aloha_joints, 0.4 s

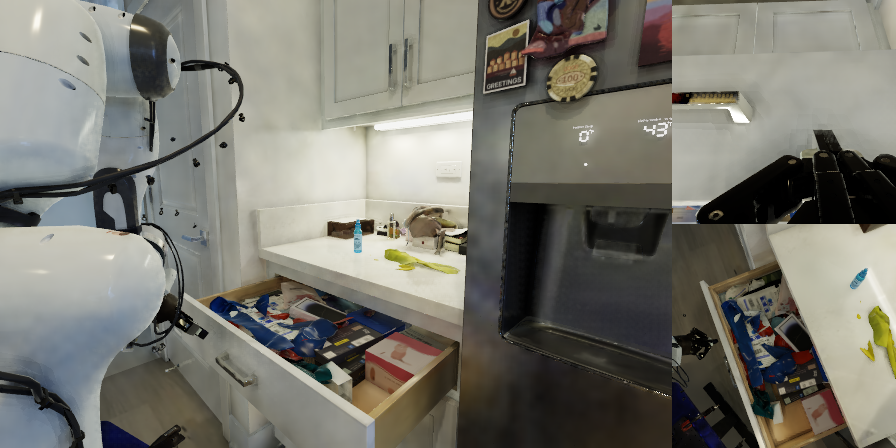R joints 34 23 10 -135 -90 139 143, 443 286 -117, 62 -25 -74, 36 93 -1, 1. Camera -112 -374 293, 89 43 -16, 44 -90 0
[0.589, 0.399, 0.166, -2.356, -1.564, 2.423, 2.491, 0.02]

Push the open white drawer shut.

[0.582, 0.462, 0.158, -2.333, -1.639, 2.469, 2.538, 0.02]
